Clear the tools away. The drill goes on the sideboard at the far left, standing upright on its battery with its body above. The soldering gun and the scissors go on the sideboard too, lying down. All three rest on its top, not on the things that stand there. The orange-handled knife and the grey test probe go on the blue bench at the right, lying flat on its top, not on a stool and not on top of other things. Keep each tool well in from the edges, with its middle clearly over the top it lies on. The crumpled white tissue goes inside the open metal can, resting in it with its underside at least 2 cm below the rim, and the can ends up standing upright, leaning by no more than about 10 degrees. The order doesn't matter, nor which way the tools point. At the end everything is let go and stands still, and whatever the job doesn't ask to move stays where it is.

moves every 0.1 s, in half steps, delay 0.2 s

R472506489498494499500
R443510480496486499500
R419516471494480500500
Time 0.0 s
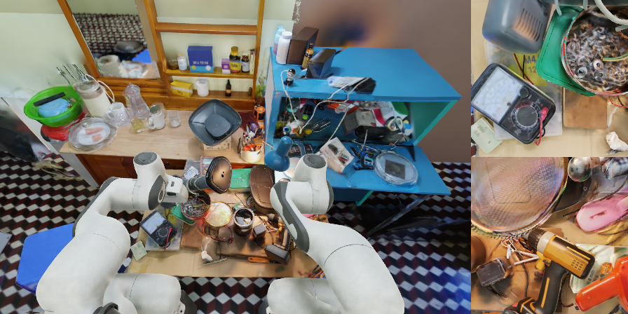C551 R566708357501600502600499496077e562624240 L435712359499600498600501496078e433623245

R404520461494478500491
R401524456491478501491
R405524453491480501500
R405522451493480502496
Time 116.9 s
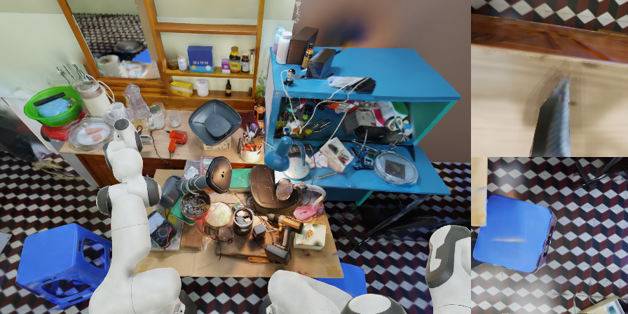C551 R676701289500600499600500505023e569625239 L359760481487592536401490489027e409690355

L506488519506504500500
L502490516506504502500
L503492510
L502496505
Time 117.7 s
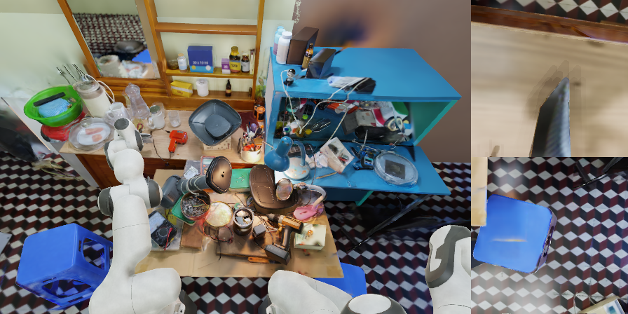C551 R676701289500600499600500505023e569625239 L360758484487591540401491490027e409693355

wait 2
L499506497500500500508
L501510498
L501516498
L501518498
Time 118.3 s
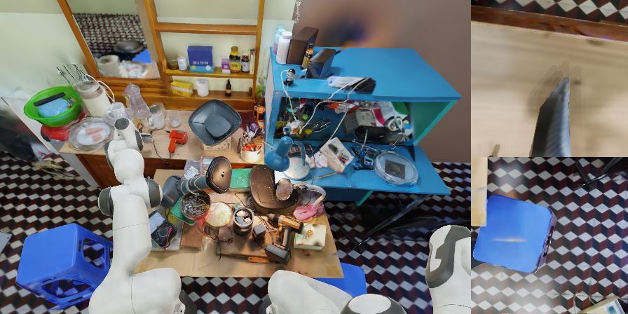C551 R676701289500600499600500505023e569625239 L360758484487591540401491490027e409693355

L500518500
L499518502
L499516502
L499516504
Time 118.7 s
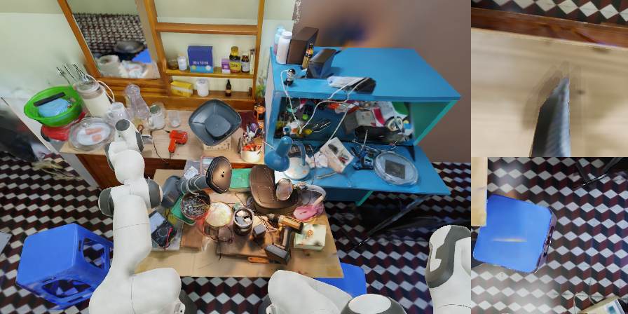C551 R676701289500600499600500505023e569625239 L360761483487591539401491490027e409694355

L499516504
L499518504
L499522504
L499522504
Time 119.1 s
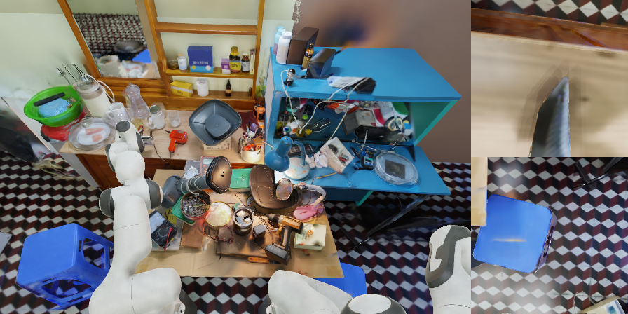C551 R676701289500600499600500505023e569625239 L360763483487591539401490490027e409695355

L496520505
L496520505
L494518504
L494518504
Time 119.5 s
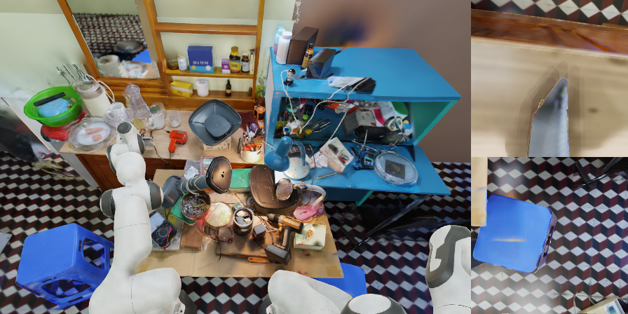C551 R676701289500600499600500505023e569625239 L361766483487591539401490491027e409697355

L492516503
L492518503
L500500500500500500500
hold
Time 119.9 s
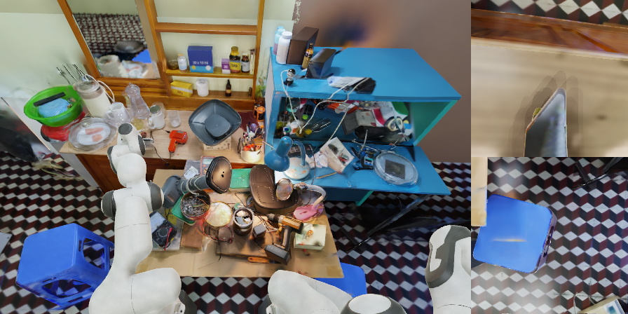C551 R676701289500600499600500505023e569625239 L361767484487591539401490491026e409699355

hold
hold
L500500500500500500519
L500500500500500500519
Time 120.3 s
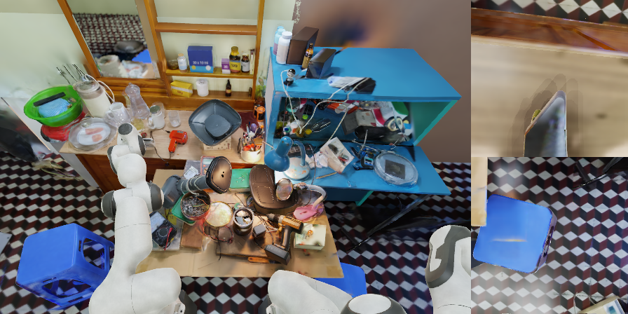C551 R676701289500600499600500505023e569625239 L361767484487591539401490491026e409700355

L500500500500500500512
hold
hold
L501490498
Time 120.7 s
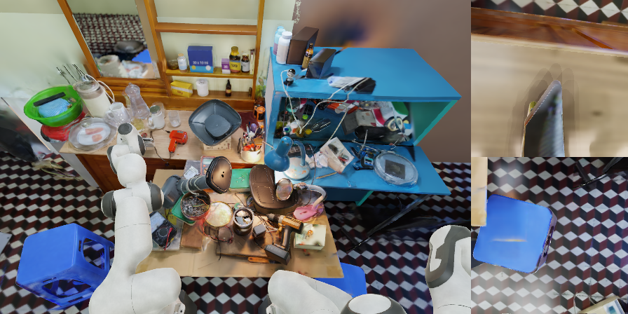C551 R676701289500600499600500505023e569625239 L360767484487591540401490491045e409698355

L501478498
L502444490
L505412482
L507378466
L510356450
L514346435
L518346424494500498500
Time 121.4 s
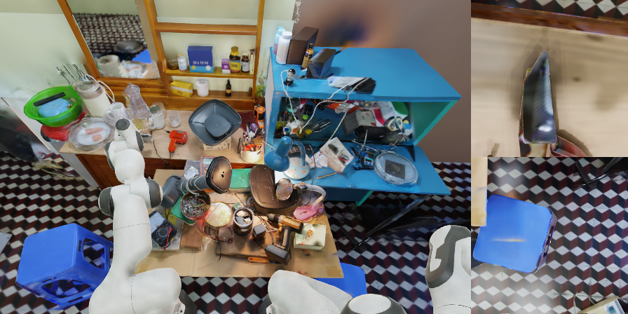C551 R676701289500600499600500505023e569625239 L360753484486590542401489491045e410687354

L520350413493500497500
L524358409493500497500
L526362403493500497500
L527366401493500497500
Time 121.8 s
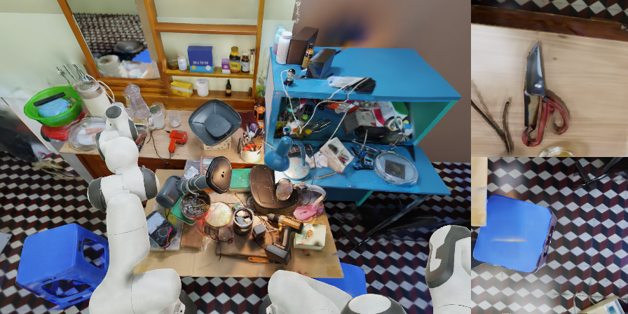C551 R676701289500600499600500505023e569625239 L360728478486590542401489491045e413665348

L527368397493500497500
L527368395492500499500
L522412414491500501500
L518454436493502502500
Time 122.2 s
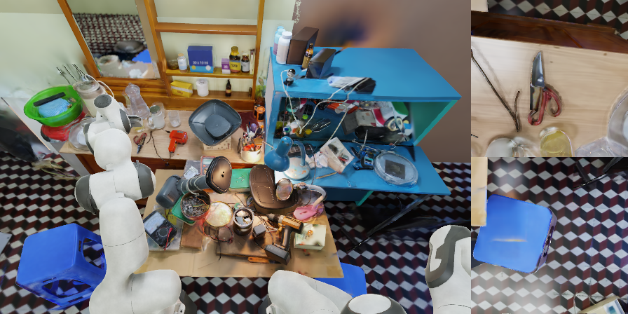C551 R676701289500600499600500505023e569625239 L362707468488590542401491490045e416649340

L515492456493502502500
L511514472492502503500
L510516480494500504500
L508508484494500504500
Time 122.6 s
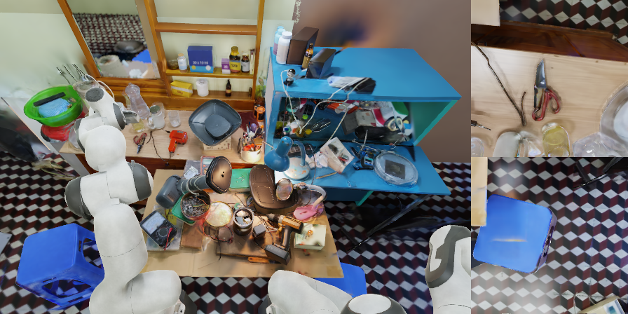C551 R676701289500600499600500505023e569625239 L364700462489590541401492490045e418641333

L507500488
L504494489
L501492492
L500494494
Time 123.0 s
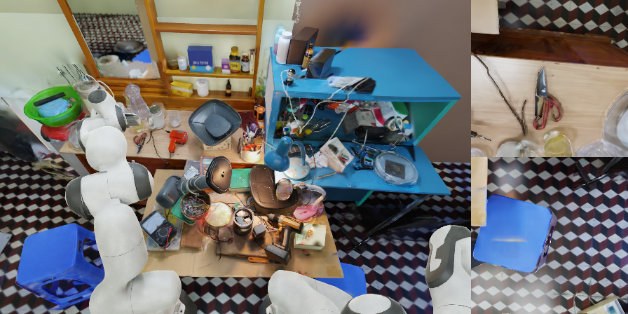C551 R676701289500600499600500505023e569625239 L365702461487591539401490492045e419640333

hold
hold
L499504504
L499504504
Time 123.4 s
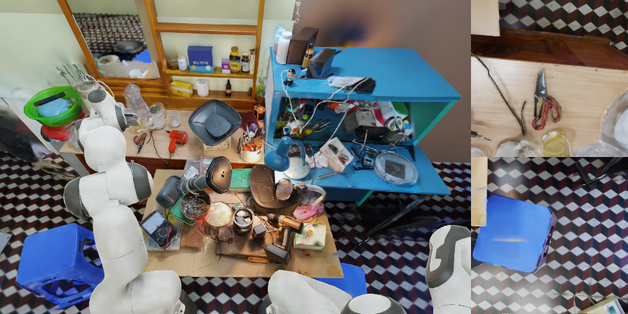C551 R676701289500600499600500505023e569625239 L365701460487591539401490491045e419639332

L499502504
L499502504
L499502504
L499502504
L499502504
L499502504
L499502504
L499502504
L499502504
L499500504
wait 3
L514496503500506500500e503498497
L561486502497518501500e518486487
L634472496492540503500e537466469
L720456479487564506500e560444444
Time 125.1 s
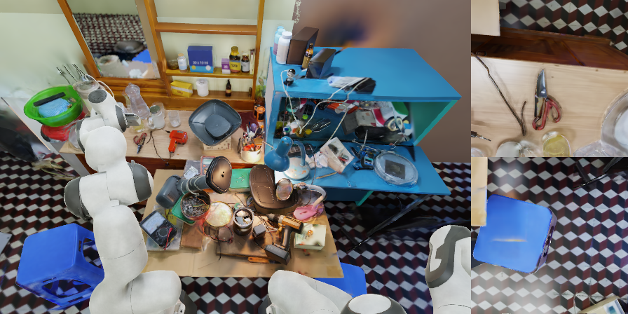C551 R676701289500600499600500505023e569625239 L366701460487591539401490492045e421639331

L798440442483588506500e575420409
L735448433485570505500e557428413
L764444391483582506500e553418383
L790446341481602512500e547416355
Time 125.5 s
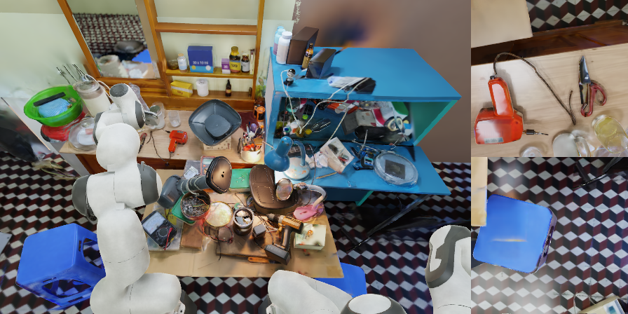C551 R676701289500600499600500505023e569625239 L402695462496593537404486525045e428634326

L721464359484584509500e529432378
L760460312482600513500e523432350
L664476351488574510500e507452385
L704476297486598514500e497452356
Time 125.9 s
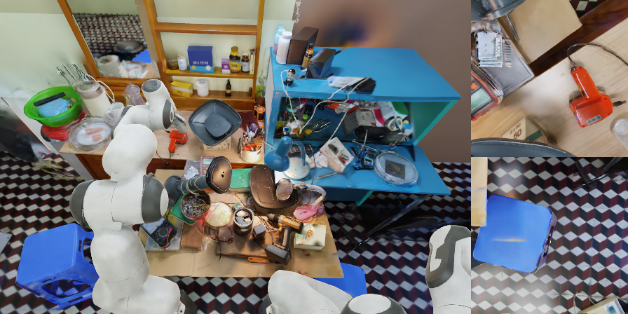C551 R676701289500600499600500505023e569625239 L442687446506595530425485564045e436625312

L636486340489572511500e491466388
L675486276490600515500e476466356
L616490324493574512500e475476386
L641492258491600518500e453478358
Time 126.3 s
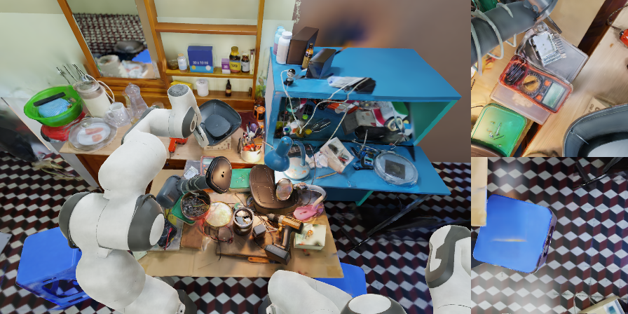C551 R676701289500600499600500505023e569625239 L470684424510597521458485590045e437620297

L588496313495574513500e457486389
L602502256493598519500e433492367
L591512216495618524500e407504357
L559512268495594518500e418506383
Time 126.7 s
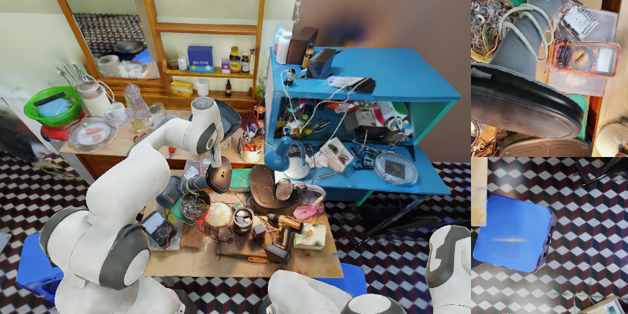C551 R676701289500600499600500505023e569625239 L491683397510599513500487599045e433617283

L540520250499600519500e395518383
L508528255500604522500e380528392
L489538254500610523500e370538403
L474540276500600522500e371544417
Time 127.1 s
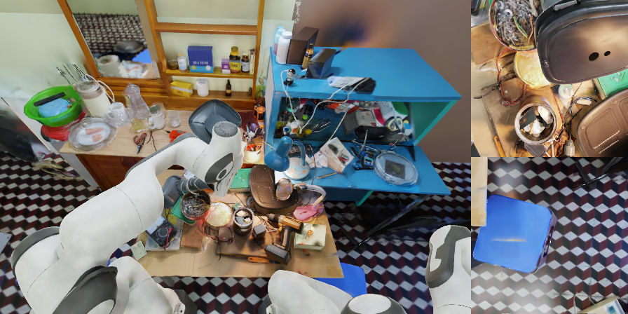C551 R676701289500600499600500505023e569625239 L504685362504600507551492586045e422618269

L461538320502582518500e384544434
L458530379504558512500e412538451
L462520432503536508500e443528465
L468514466500520504500
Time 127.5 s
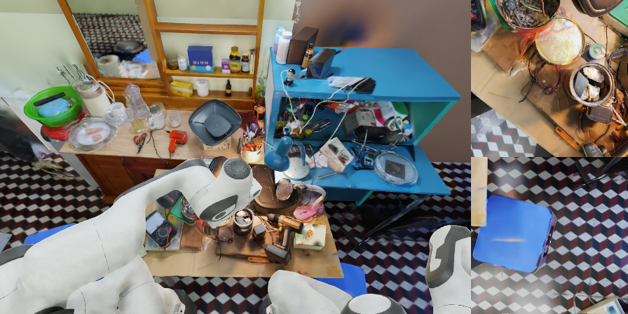C551 R676701289500600499600500505023e569625239 L504689334497600507582499557045e410622261

L475510482500512504500
L480508486500510504500
L480508486500508504500
L482508487499508504500
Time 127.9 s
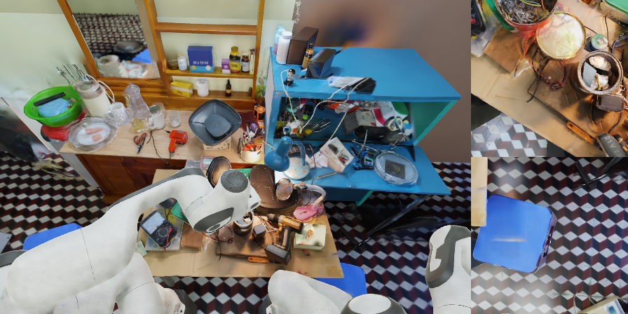C551 R676701289500600499600500505023e569625239 L502690331497600508585499552045e405624259

L483506487499506502500
L486502491
L490500492
L493498495
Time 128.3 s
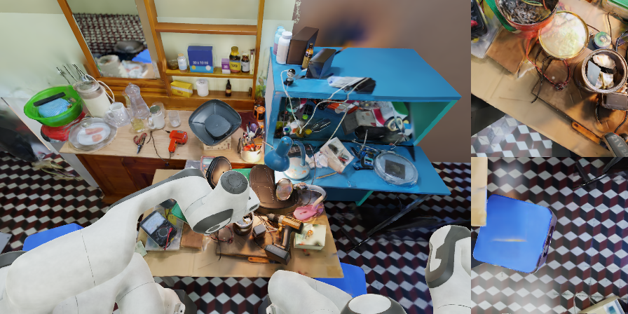C551 R676701289500600499600500505023e569625239 L501691330496600507587500549045e404624259

hold
hold
L502500505
L502502505
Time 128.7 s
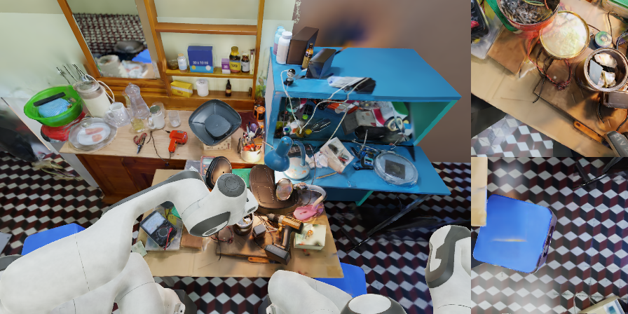C551 R676701289500600499600500505023e569625239 L500691329496600508587500549045e403625257

L503502503
L506502502
L506502500
L506502500
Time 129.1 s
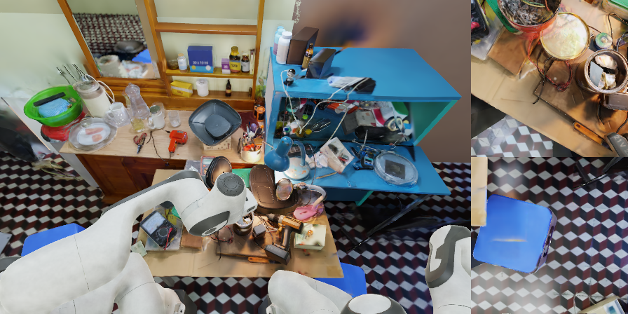C551 R676701289500600499600500505023e569625239 L499691329496600508587500549045e403625257

L506502500
L506502502
L506502502
L506502502
L506500502
L506498502
L506496502
L504496501
L504498501
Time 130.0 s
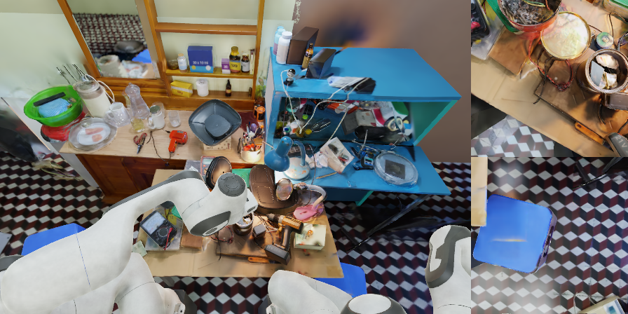C551 R676701289500600499600500505023e569625239 L500691329495600508587500549045e404625258

L502498501
hold
L506502502e505498504
L523506507500508500500e520488514
L550512515499516502500e544478532
L581522522497526503500e574466554
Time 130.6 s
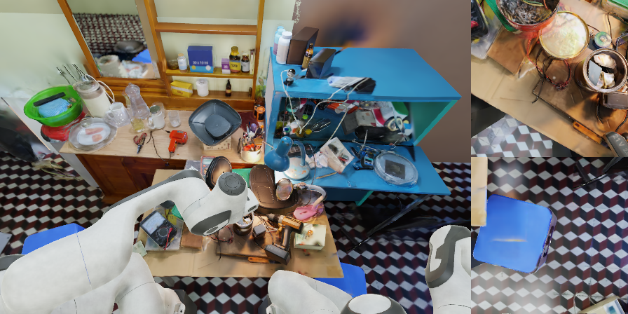C551 R676701289500600499600500505023e569625239 L501691330496600508587499549045e406624259

L615536529496536505500e606458575
L644554531494544504500e637456595
L668576530493550506500e660464608
L683596525492554505500e679478615
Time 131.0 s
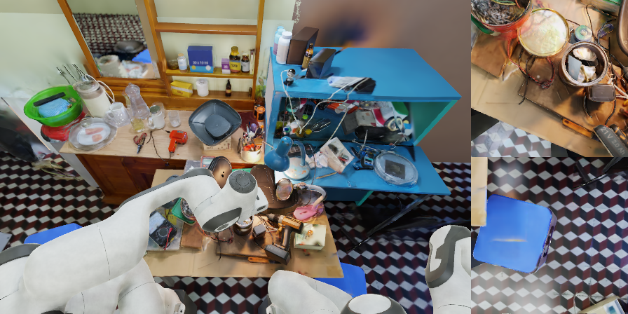C551 R676701289500600499600500505023e569625239 L513694334499600508594499535045e416620266

L687614520492554505500e689496615
L686628513492554503500e690516609
L676638505492554503500e685536598
L660640495493552502500e671550584
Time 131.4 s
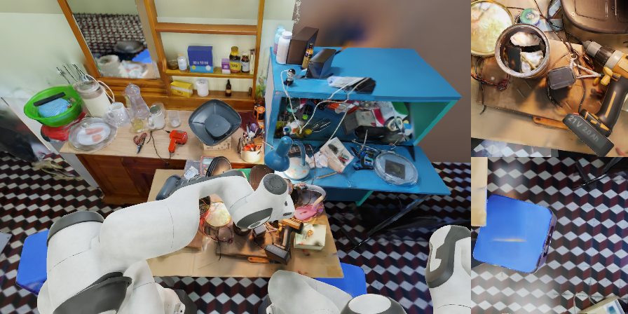C551 R676701289500600499600500505023e569625239 L539710338499600505600500508045e440618280

L642634488493546502500e652558568
L618618483494540500500e626558552
L592592484496532499500e598552535
L563556486498522499500e563536520
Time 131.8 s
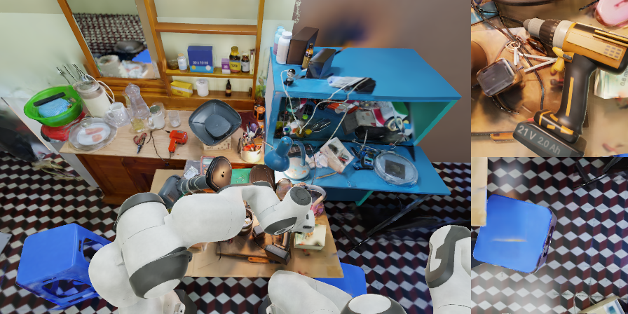C551 R676701289500600499600500505023e569625239 L560733338499600501599501484045e463624292

L538520489500514500500e530518505
L521494491501508498500
L512482490501506498500
L507480488
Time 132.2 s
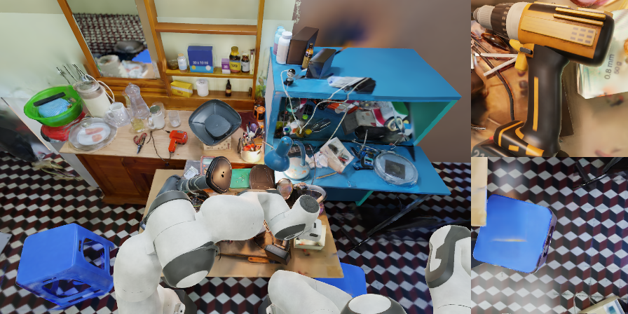C551 R676701289500600499600500505023e569625239 L567742337499600499597501476045e473630297

L503484486
L501484485
L501486487
L497486490
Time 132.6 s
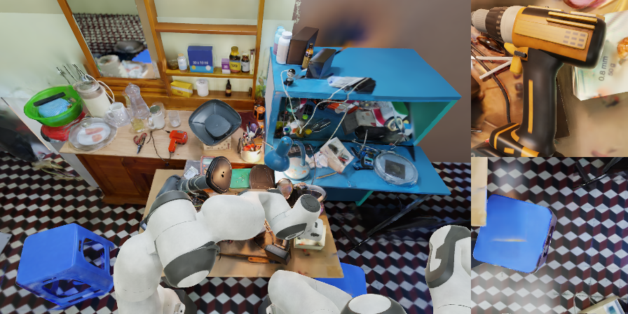C551 R676701289500600499600500505023e569625239 L568741337500600499597500475045e473630297

L496490494
L492494499
L493498502
L493502502
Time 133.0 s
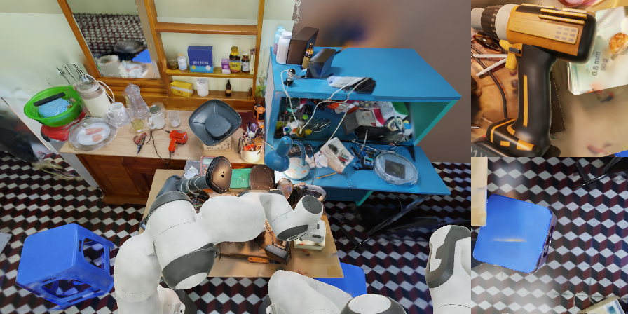C551 R676701289500600499600500505023e569625239 L568740335500600499597500474045e473630296

L496502500
L496504499
L497502497
hold
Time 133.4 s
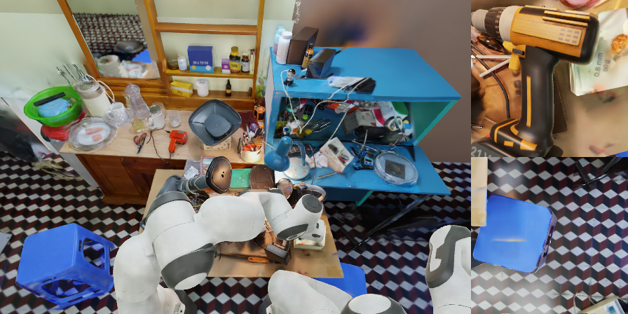C551 R676701289500600499600500505023e569625239 L568740336500600499597500474045e473629296

hold
hold
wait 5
L500526517503498499513
L499552532503498499513
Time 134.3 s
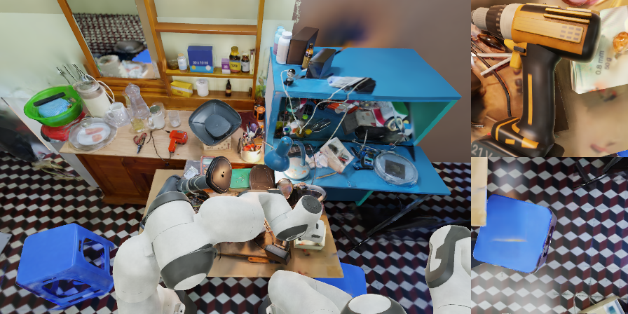C551 R676701289500600499600500505023e569625239 L567740335499600499597500474045e473629296

L498576544503498499508
L500598549502500501508
L505608549500502500508
L507606543500502500506
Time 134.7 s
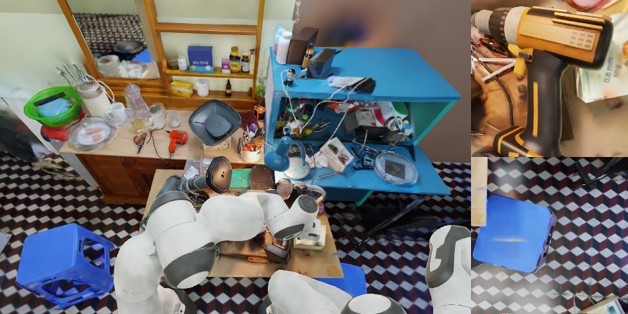C551 R676701289500600499600500505023e569625239 L565746340500600500597500476060e475631297

L511582534
L515570529
L519558524
L520552520
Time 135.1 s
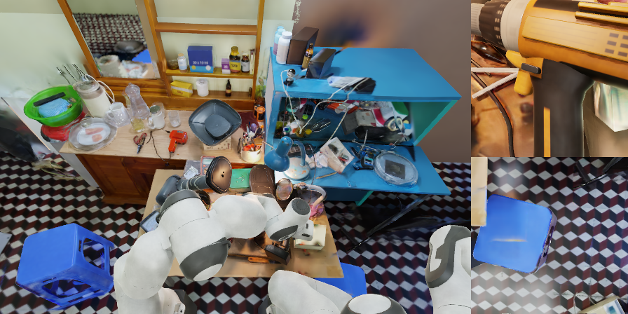C551 R676701289500600499600500505023e569625239 L564759343500600500597500475064e480636301

L518550520
L518546520
L516542519
L516538519
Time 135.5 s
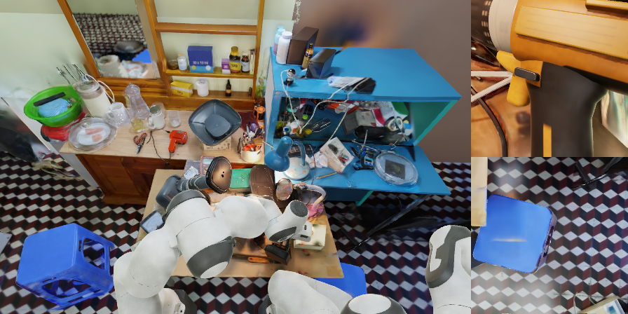C551 R676701289500600499600500504023e569625239 L564764344500600501597500475064e483639303

L517536517
L517534517
L517534517
L517530517
